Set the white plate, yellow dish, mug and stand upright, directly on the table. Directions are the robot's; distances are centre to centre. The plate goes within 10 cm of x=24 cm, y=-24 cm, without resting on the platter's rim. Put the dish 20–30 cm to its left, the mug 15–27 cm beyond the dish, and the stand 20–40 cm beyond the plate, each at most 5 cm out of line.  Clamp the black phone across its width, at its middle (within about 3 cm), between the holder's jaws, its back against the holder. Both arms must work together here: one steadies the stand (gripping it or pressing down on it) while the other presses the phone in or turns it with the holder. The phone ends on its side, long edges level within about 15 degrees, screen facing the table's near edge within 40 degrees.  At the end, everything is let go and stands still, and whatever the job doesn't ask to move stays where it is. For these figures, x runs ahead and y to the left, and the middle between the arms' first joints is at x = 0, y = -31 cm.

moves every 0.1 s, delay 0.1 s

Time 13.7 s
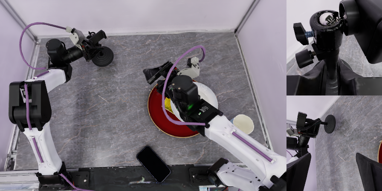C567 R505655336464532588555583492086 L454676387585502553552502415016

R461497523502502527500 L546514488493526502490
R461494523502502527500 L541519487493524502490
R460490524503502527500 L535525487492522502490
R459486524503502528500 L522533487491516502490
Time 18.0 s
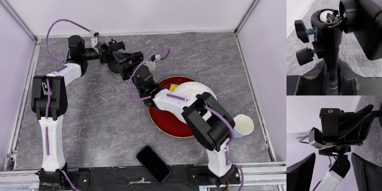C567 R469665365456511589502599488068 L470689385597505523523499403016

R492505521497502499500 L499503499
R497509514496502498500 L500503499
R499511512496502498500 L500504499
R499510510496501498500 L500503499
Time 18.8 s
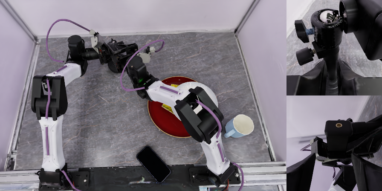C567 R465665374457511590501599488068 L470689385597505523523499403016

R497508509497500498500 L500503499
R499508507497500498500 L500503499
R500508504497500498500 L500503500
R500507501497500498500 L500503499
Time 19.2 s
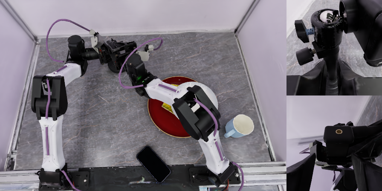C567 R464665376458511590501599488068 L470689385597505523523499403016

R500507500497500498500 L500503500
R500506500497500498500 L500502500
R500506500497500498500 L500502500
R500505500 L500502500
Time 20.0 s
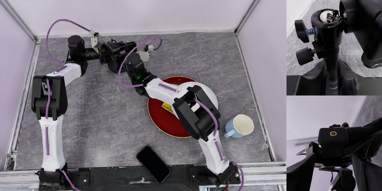C567 R464667376458515589503599485068 L470689385597505523523499403016

L500502500
L500502500
L500502500
R500499500501500500460 L500502500
R500499500501500500460 L500502500
R500499500501500500460 L500502500
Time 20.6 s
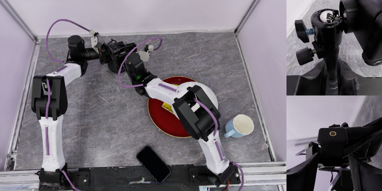C567 R464667376458515589503599485035 L470689385597505523523499403016

R500499500501500500465
R500499500501500500465
R500499500501500500465
R500500500503499495490
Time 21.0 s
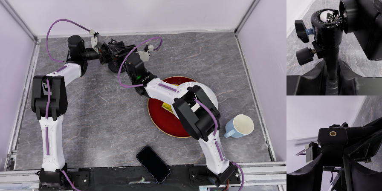C567 R464667376458515589503599485035 L470689385597505523523499403016

R500501500505499490490
R501502499508498483490
R501503499511497476490
R502504500513496471490
R502505500514496468490
R503505500514496466490
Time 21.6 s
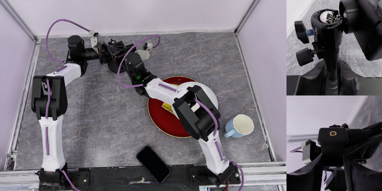C567 R464668376457514589518598494035 L470689385597504523523499403016

R503505500514496465490
R503505500514496464490
R504505501514496463490
R505505501514496463490
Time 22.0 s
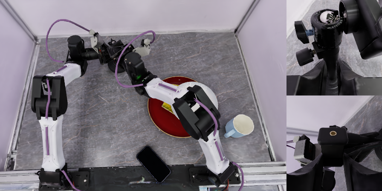C567 R464669376457513589540591506035 L470689385597504523523499403016

R506505502514497463490
R507505502514497463490
R507504502514497463490
R508504502514497463490 L500502499
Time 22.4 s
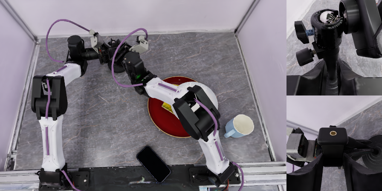C567 R465671376456512589560577519035 L470689385597505524524499403016

R508504502514497463490 L501502499
R508503502514497463490 L501502499
R508503502513497463490 L501502499
R509502502513497463490 L501502499
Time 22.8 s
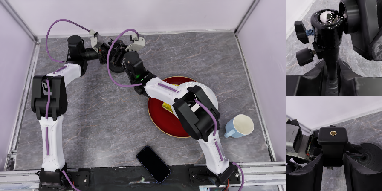C567 R466671376456512589576557530035 L470689385597505524524499403016

R509502502513498463490 L501502499
R509502502514498463490 L501502499
R509501502514498463490 L501502499
R509501502514498463490 L501502499
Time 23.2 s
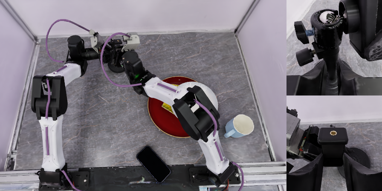C567 R467672377455512589586533539035 L470689385597505524524499403016

R509501503514498464490
R508500502510499471490
R507500502507500478490
R506499501505501484490
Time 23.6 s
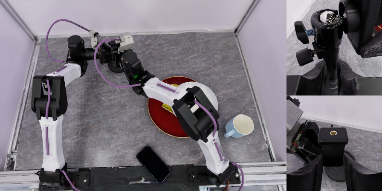C567 R468672377455513589589511544035 L470689385597504523524499403016

R505499501503501487490
R505499501503501489490
R505499501502501490490
R504499501502501491490
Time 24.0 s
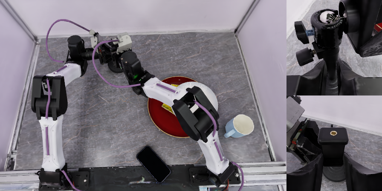C567 R468672377456513589590506544035 L470689385597504523523499403016

R504499501501501493490
R504500501501501495490
R503499501
R503499500
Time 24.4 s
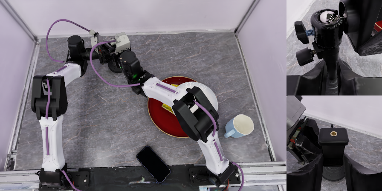C567 R468673377456514589590499544035 L470689385597504523523499403016

R503499500
R503500500
R502499500
R502500500
R502500500
R502499500
hold
R501499500500501501527
R501500500500501501527
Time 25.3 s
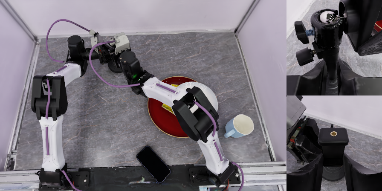C567 R468673377456514589590498544035 L470689385597504523523499403016

R501500500500501501526
R496497498499498504500
R493495498500497506500
R493495498500497506500
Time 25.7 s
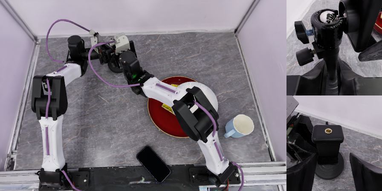C567 R470674378460516590591494541061 L470689385597504523523499403016

R493495498500497506500
R498494489500497505500
R503493481501498504500
R509491469501498502500
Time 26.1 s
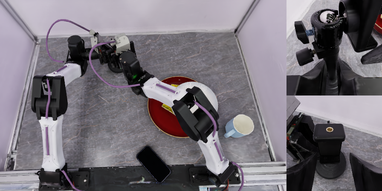C567 R471676376459518589591497542061 L470689385597504523523499403016

R512483464502499502500
R510481460500498501524
R508484459497498500524
R509493459493498497517
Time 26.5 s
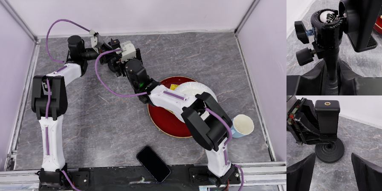C567 R476672364457519588590498544084 L470689385597504523523499403016

R512505458489498494500
R514516456486498490500
R515521455484498489500
R516523454483498488500
